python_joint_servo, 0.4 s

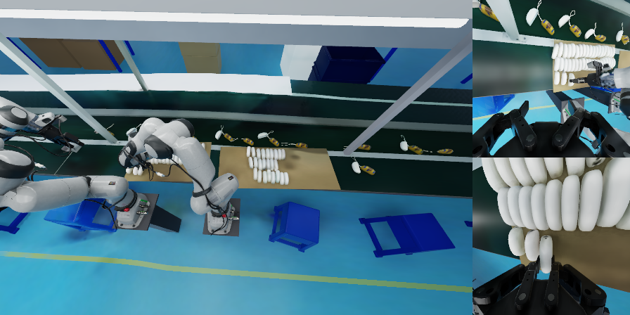R joints 41 34 24 -114 15 157 47, 244 329 45, -18 33 -92, -4 -94 -33, 27. L joints 3 -28 46 -131 8 98 41, 250 579 305, 0 -31 -95, 0 -95 31, 90. Camera -237 -406 1084, 51 3 -86, 6 -100 0
right.servo_j([0.720, 0.602, 0.426, -1.989, 0.267, 2.743, 0.818])
right.gripper.move(0.027)
left.servo_j([0.048, -0.490, 0.808, -2.287, 0.137, 1.705, 0.713])
left.gripper.move(0.090)

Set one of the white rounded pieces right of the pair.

right.servo_j([0.740, 0.648, 0.408, -1.942, 0.256, 2.757, 0.818])
right.gripper.move(0.000)
